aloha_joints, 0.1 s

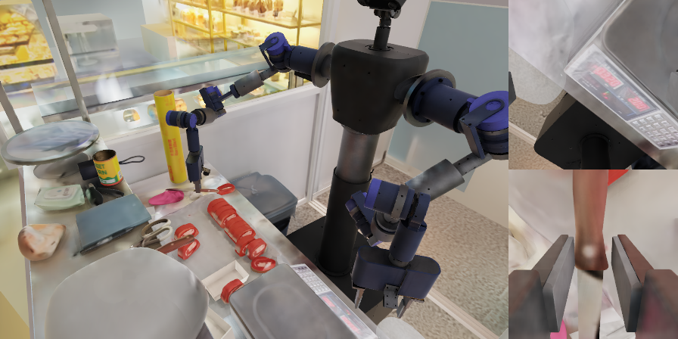R joints 140 -51 -123 -83 56 106 -108, 513 -343 137, 4 5 -100, 56 83 7, 21. L joints 40 102 -113 -107 42 144 -15, 417 476 265, 3 0 -100, 68 -74 2, 90. Camera 897 658 948, -46 -68 -56, -83 56 0
[0.691, 1.780, -1.974, -1.867, 0.726, 2.509, -0.266, 1.00, 2.444, -0.899, -2.147, -1.443, 0.985, 1.850, -1.882, 0.24]

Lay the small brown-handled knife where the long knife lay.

[0.691, 1.780, -1.974, -1.867, 0.726, 2.509, -0.266, 1.00, 2.435, -0.974, -2.102, -1.397, 0.889, 1.844, -1.782, 0.00]
